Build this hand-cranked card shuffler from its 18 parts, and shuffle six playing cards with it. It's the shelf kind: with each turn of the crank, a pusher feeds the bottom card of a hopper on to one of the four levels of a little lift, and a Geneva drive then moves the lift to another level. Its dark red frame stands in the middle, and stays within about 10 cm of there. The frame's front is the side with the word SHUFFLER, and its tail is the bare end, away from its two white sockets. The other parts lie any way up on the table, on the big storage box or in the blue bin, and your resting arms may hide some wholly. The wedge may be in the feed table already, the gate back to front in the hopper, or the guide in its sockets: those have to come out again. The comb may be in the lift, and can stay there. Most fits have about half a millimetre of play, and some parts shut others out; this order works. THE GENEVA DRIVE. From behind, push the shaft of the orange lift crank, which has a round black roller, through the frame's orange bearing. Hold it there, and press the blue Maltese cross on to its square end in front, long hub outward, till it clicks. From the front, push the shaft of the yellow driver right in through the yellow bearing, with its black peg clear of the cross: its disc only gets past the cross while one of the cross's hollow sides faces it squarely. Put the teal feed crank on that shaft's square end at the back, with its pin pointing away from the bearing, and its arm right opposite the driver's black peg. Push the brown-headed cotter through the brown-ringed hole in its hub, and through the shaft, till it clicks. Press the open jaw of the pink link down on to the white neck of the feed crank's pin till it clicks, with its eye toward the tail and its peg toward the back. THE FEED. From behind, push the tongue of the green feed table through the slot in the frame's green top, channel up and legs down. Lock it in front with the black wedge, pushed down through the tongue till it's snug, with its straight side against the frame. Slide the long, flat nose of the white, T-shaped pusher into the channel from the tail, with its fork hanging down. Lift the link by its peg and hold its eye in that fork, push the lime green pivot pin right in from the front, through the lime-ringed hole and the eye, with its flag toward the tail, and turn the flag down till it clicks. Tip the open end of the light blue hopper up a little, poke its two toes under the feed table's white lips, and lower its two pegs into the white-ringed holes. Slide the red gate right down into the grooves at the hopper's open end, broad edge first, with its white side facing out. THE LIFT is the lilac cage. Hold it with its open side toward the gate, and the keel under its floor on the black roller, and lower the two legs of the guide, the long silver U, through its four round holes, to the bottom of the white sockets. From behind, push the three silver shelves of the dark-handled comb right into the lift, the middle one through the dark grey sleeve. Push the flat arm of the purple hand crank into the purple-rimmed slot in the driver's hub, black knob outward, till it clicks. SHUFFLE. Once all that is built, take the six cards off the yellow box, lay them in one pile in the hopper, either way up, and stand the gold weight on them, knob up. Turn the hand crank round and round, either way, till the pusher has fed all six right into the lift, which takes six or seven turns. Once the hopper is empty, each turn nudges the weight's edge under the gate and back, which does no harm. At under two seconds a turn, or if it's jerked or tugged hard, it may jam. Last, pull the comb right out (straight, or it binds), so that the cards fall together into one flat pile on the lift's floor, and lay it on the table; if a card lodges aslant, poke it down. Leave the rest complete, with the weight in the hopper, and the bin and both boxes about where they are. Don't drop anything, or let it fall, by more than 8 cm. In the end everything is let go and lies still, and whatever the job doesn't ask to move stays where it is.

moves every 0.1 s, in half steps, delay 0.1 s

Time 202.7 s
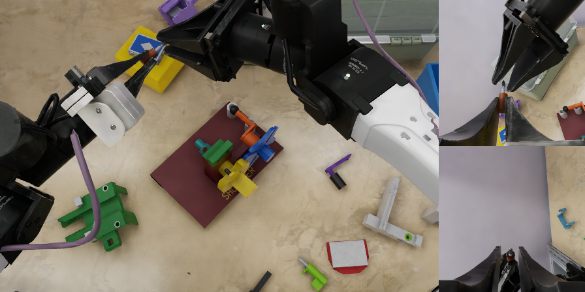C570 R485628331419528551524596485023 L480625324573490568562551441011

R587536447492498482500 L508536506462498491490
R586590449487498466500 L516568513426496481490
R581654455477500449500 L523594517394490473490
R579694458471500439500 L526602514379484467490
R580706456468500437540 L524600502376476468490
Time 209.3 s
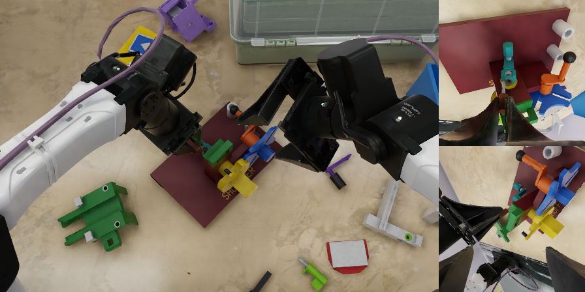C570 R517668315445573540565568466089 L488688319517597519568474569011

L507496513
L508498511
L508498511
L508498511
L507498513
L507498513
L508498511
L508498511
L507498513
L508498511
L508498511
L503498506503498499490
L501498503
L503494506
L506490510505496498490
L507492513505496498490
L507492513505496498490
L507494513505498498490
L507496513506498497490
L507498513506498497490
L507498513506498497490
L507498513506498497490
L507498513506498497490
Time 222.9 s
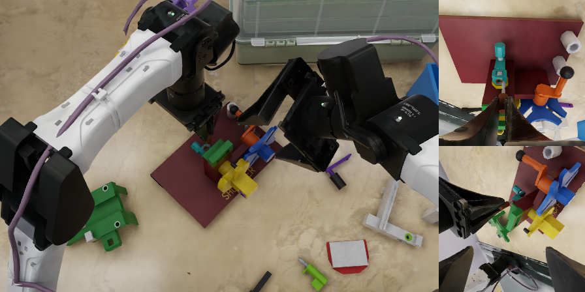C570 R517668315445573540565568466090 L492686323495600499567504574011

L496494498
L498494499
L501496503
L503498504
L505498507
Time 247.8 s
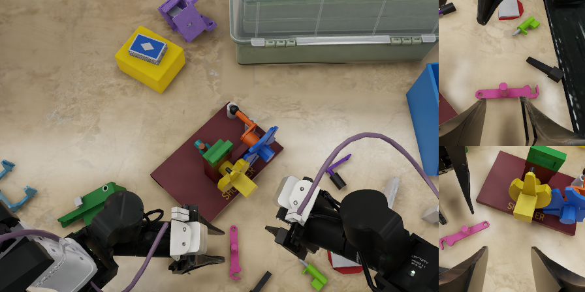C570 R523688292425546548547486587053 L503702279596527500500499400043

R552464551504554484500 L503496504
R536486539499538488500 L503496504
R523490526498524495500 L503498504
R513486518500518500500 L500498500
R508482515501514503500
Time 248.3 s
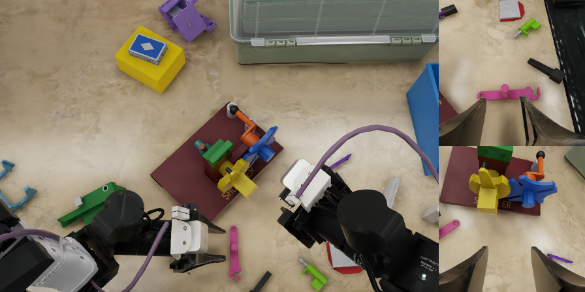C570 R530684297442551564563479574053 L503702279596526500501500400043

R503478515503512504500
R501478514503510504500
R501478512503508504500
R500484509501506503500
R501496503
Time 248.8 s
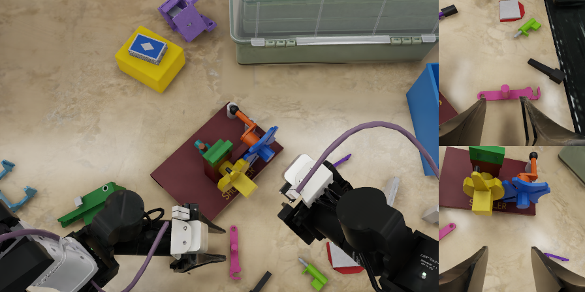C570 R530682298444549567567479572053 L503702279596526501501500400043

hold
R501504498
hold
hold
hold
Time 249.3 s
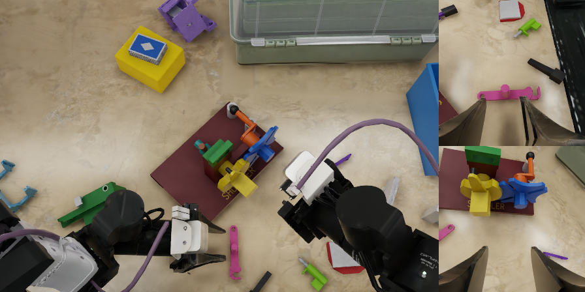C570 R530682298445550567568479570053 L503702279596526501501500400043

hold
L506500501501498498500
L513500505503498495500
L519508503
L521516502
L521516502
L524508506504498497500
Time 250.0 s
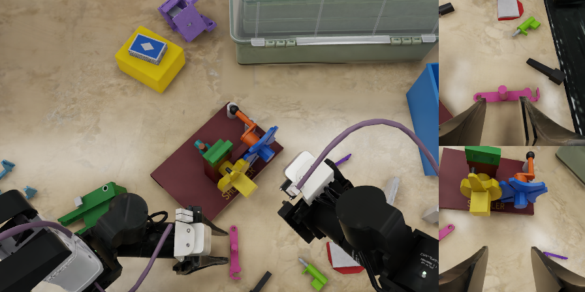C570 R530682298446550567568479570053 L504704278596526500500499400043

L522502510505496496500
L521504507504498497500
L518512505
L516512504
L513506505
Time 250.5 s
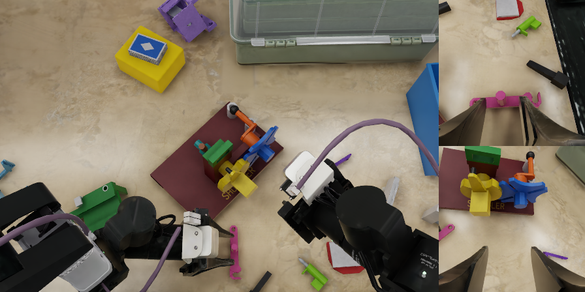C570 R530682298446550567568479570053 L507706278596527500500500400043

L511500506
L508498506
L508498506
L508500506
L507500504
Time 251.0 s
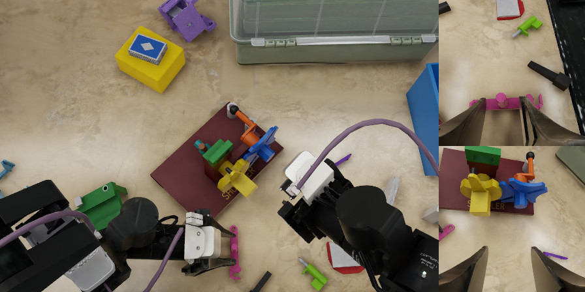C570 R530682298445550567568479570053 L508706279597526501501500400043

L504500502
hold
hold
hold
hold
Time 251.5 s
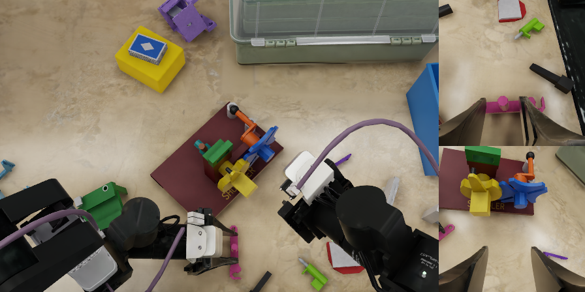C570 R530682298445550567568479570053 L508706279597525501501501400043

hold
L498502499497500501460
L498502499497500501460
L500502500497500501470
L500502500499500502491
L498502499499500502490
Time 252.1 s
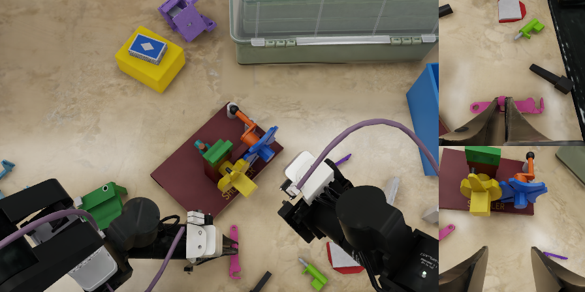C570 R530682298445550567568479570053 L509706279597525501501500400010

L498502499499500502490
L500480500
L500456500502500501490
L500458500
L500470500
hold
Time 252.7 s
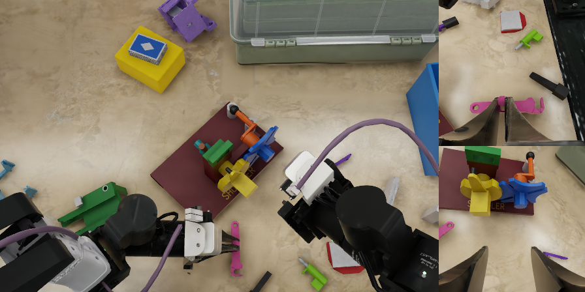C570 R530682298445550567568479570053 L509700279597523502501503400010

L496516495494500506490
L496510498
L498506499
L498506499
L498504499
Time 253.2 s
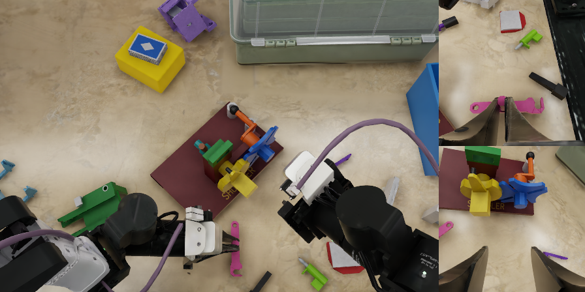C570 R530682298445550567568479570053 L509700279597525501501501400010

hold
hold
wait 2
L499500497495502504490
L501498494491504509491
L503472495479504514491
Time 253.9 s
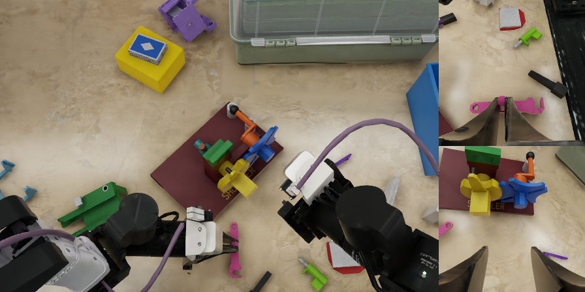C570 R530682298445550567568479570053 L508702279596527501501499400010

L506440497472504514490
L505392503468498510490
L496372503461492509490
L476370503451480510491
L460370506442472512491
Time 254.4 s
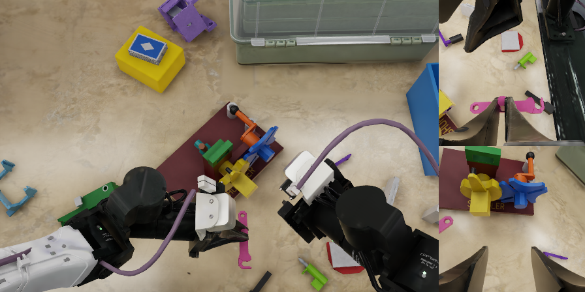C570 R530682298445550567568479570053 L512682282596527500503489401010

R492500502 L442372512428458512491
R484500505502502501500 L432370518419446511491
R455502508503504504500 L422390524408434510490
R429500510506506510500 L418408527402428509490
R415510502504504509500 L420448532397424511490
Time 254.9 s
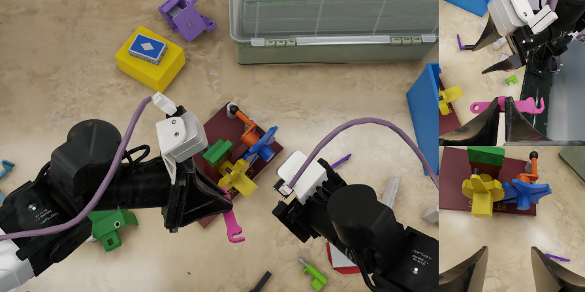C570 R527683298445551566566478572053 L503652287594529516528456415010

R418512501504506509500 L422474536396424513491
R444510504505508507508 L428498541397424511490
R462502512506508510508 L433514546399422512490
R484494514506510510506 L437534550399422512491
R492490511504508509500 L438546553400422513490
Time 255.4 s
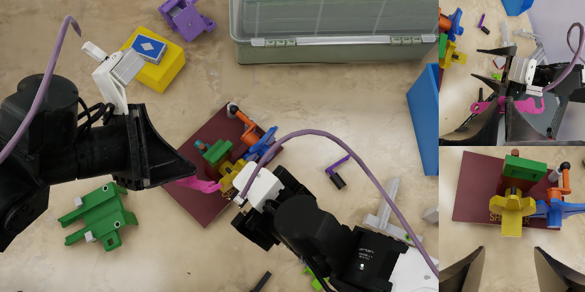C570 R515689297445553565564478573061 L490645297580549535558424472010

R496490507503508506500 L437558555405422513490
R498494504502506505500 L437566555408422515490
R500494504503506504500 L435582554409424517490
R501496503501506503500 L435592554413426519490
L433614553417434524490
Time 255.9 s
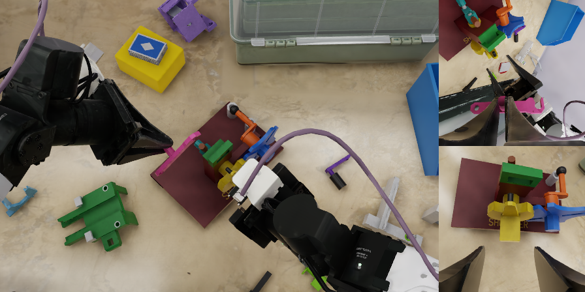C570 R514688299445551566566478572061 L480658309558576531562435544011

L435630549421444526490
L448644534433466528490
L458650519442484528490
L482628500468512522490
L498604495490530515490
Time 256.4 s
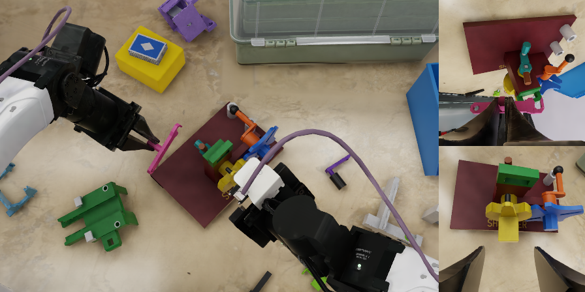C570 R515688299446550568568479570061 L471686317538593504554475580010

L506562492505534507490
L508540489510532503490
L508524486505524503490
L501518485504516502490
L498514487499510502490
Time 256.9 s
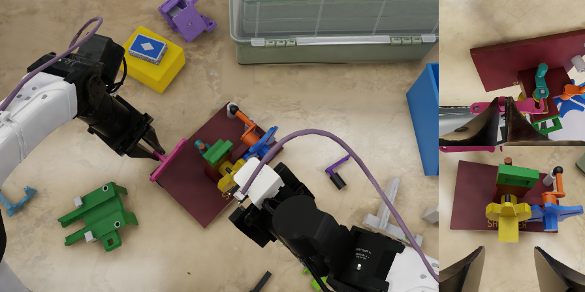C570 R515688299446550568568479570061 L472696318534594499565477573011

L496512486498508504490
L497510485496506503490
L496510486496506503490
L497508485
L498508487
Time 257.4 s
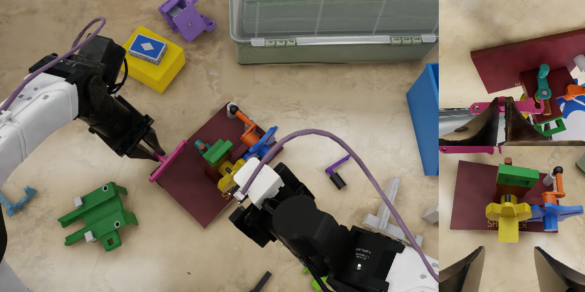C570 R514688299446550568568479570061 L472697318534594499567476571011

L498506490
L499502493
L498500495
L498500495
L498500495
L499500497
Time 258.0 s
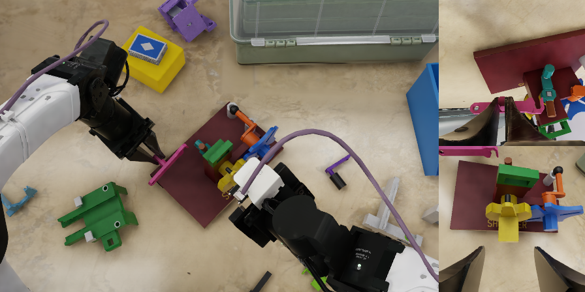C570 R514688299446550568568479570061 L472697317534594497568478570011

hold
hold
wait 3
R498510504
R499520506500496500500
R490528519
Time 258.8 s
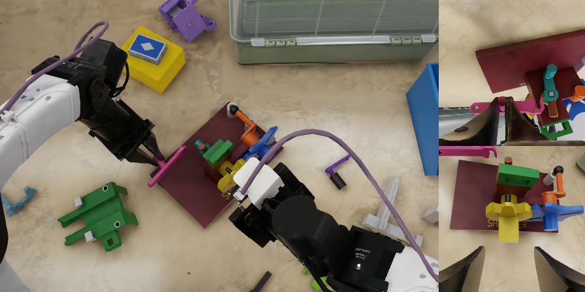C570 R514688299446550568568479570061 L471698316533594497568478570011

R485530528503496504500
R489528526
R494524524
R498516521
R503520520504500502500
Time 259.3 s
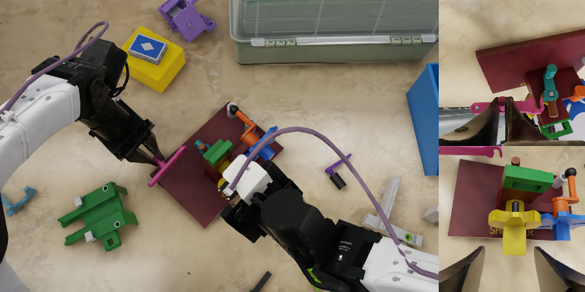C570 R510693302444550566566479572061 L471698316533594497568478570011

R508524518
R509524514499502497500
R506518514
R503512515501504498500
R500504516
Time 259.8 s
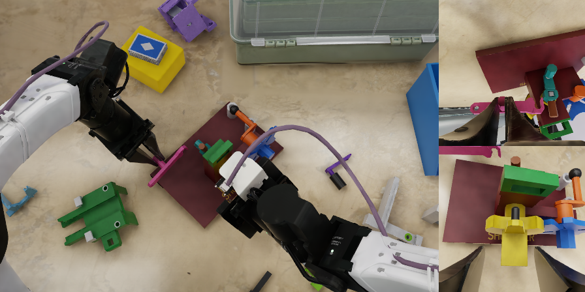C570 R510697304445551566566479572061 L471698316533594497568478570011

R498496517504504505500
R499490515504504505500
R500490513504504505500
R502492513503504504500
R503492511
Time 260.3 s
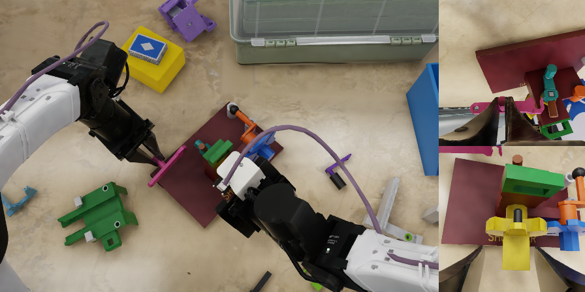C570 R509698304445551566566479572061 L471698316533594497568478570011

R505494512
R506494510
R504496509
R503498504
hold
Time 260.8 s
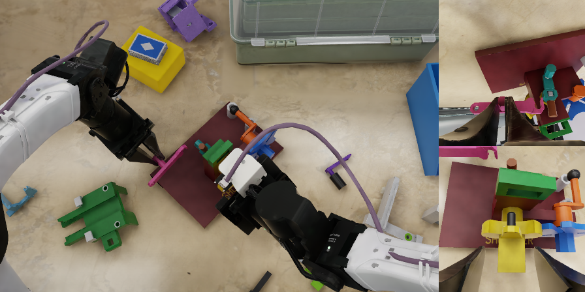C570 R509697305445550567568480571061 L471697316533594497568478570011

hold
hold
R502500501501500498460
R502500501501500498460
R502500501500500500460
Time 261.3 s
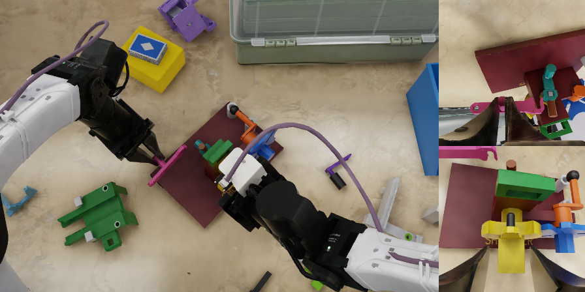C570 R509697306445550567568479570039 L471697316533594497568478570011

R499500497500498500472
R499500497500498500472
R499500497500498500472
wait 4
R500500500495500504490
R500500500491500509490
R500502500481500519490
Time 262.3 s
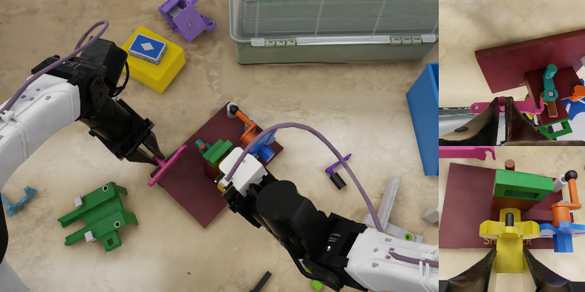C570 R509697306445550567568479570028 L471697316533594497568478570011

R498500499472500528490
R499502497466500534490 L505504498
R497502496464500538490 L510508498
R497502496464500538490 L517512498
R497502496468500535490 L519516499
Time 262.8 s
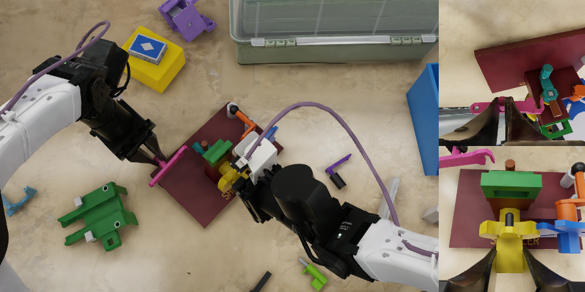C570 R509697306437551558569501573028 L472698316533594496569478569011

R496502495473500529490 L518518500
R497502496473500529490 L512520502503496499490
R497502496472500531490 L511522501
R497502496476500528490 L507522499
R497502496473500529490 L505522496
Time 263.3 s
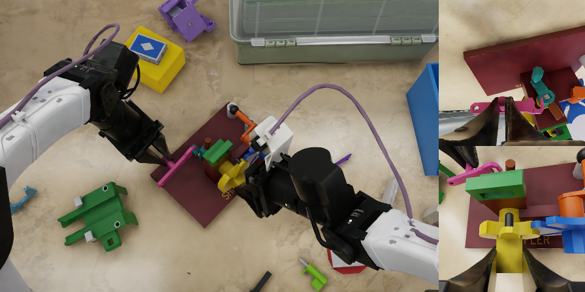C570 R509697306429549550567526570028 L475699316534594498568477569011

R496502495471500532490 L503524495
R497502496472500531490 L501522494
R497502496477500526490 L499522493
R496502495483500518490 L498518495
R497502496492502511490 L497516494
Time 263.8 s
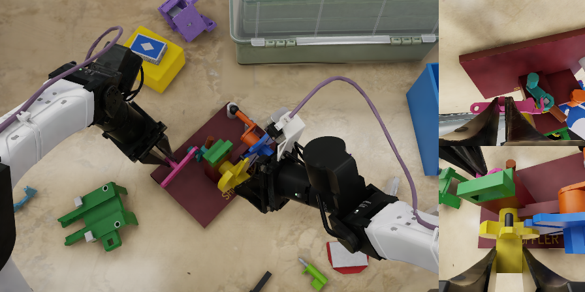C570 R509697306422545542561545565028 L476701317534594498568476569011

R497502496495502509490 L497516494
R497502496497502505490 L498514492
R497502496497502505490 L497512494
L497508496
hold
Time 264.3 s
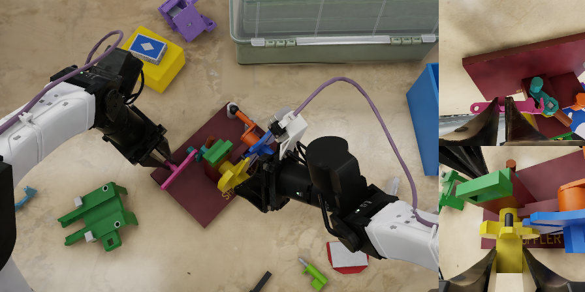C570 R509697306421544542560549563028 L476702316534594498568477570011

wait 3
L501500498
hold
L503502499
L504502497499502497490
L505504498
L506504497
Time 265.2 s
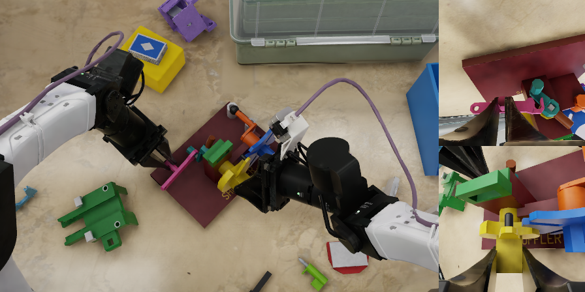C570 R509697306420543542560550562028 L476703316534594498568477570011

L507504499
L507506499
L506506501
L506508501
L506506501
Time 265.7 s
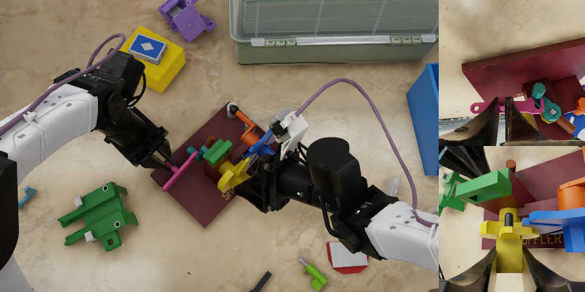C570 R509697306420543542560550562028 L476704316534594498568478570011

L506506501
L506506501
L506506501
L506504501
L506502501
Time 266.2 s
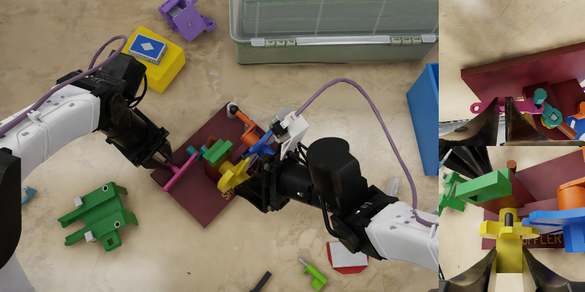C570 R509697306420543542560550562028 L477706316534594498568477570011

L505500498
L504500497
L504500497
L504500497
L504500497
L504500497
L504500497
L504500497
L504500497
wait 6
L500504500
L496510503501500503490
L494520503500500504490
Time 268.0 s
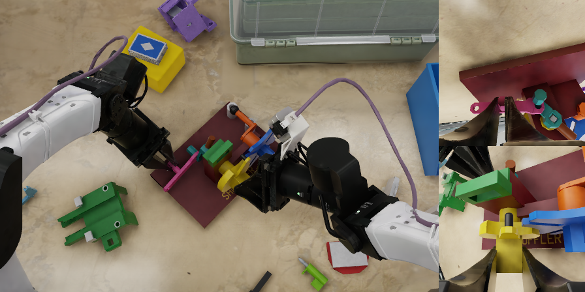C570 R509697306420543542560550562028 L477707317534594498568477570010

L491528504499500506490
L489524503501500507490
L486520504502500508490
L485526503502500510490
L485524503502500510490
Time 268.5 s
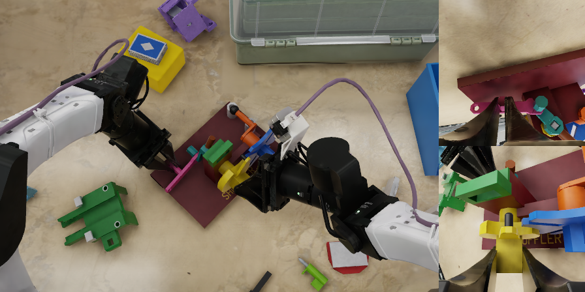C570 R509697306420543542560550562028 L477709317535594497568477570010

L485524503501500512490
L487516502502500508490
L492510502502500505490
L495504504503500504490
L498498504502502501490
L498498504
L498498504
L498498504
L498498504
L498498504
L498498504
L498498504
L498498504
L498498504
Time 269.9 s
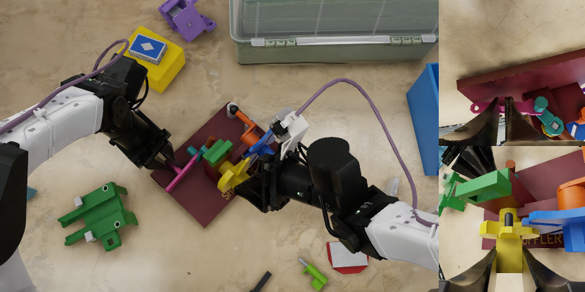C570 R509697306420543542560550562028 L478709317536593497568476569010

hold
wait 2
R503502499 L495500502
R504504497 L492502502503498504490
R504506497498500499520 L486502506503496506520
R505506496498500499520 L479500509502496508520
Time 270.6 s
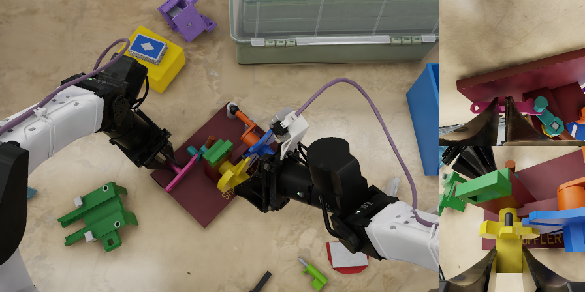C570 R509697306420543542560550562028 L478709317536593497568476569011

R505506496498500499519 L480500508502496508518
R506506494 L480500508503496506500
R521504477 L479480500500498504500
R540502460 L476460494498498504500
R555508439499492488500 L469434490497502501500
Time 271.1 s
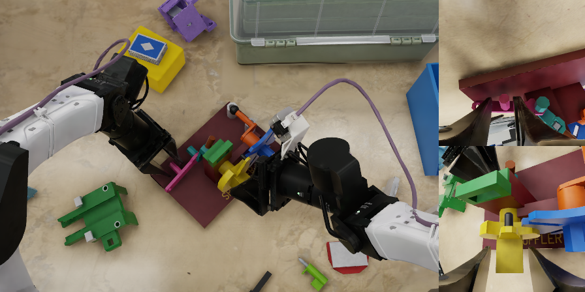C570 R510698305420543542560551561047 L477709316535594496569477569029

R561508428500486479500 L461410493498504499500
R543532414508464452500 L430388487508522493500
R533564400511442424500 L402374480517542489500
R518578394515426408500 L370388458529564484500
R508560400523414406500 L356404439537582481500
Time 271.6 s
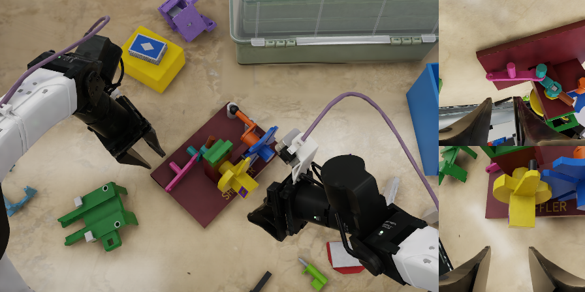C570 R515698293422554533558539572047 L468695316537593494575473560029

R511542415530410410500 L360430423544590478540
R521536418531408412500 L369450414546594477540
R532530422532404415479 L386472408551592477540
R539520426531402417479 L398486407555592477519
R543510432531398421485 L413496413562588477514
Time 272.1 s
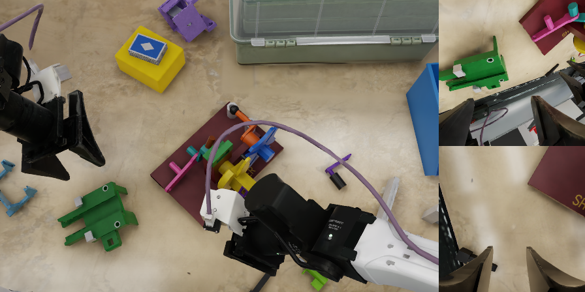C570 R510703277443582507519505598034 L442684307547588498588453512077

R546502436531396424500 L424502421569586478500
R547496441530394427500 L440510430577584480500
R548492444529392429500 L452518436582584482500
R540494446526396434500 L469526447589580486500
R532498449523398440500 L481532456594576489500
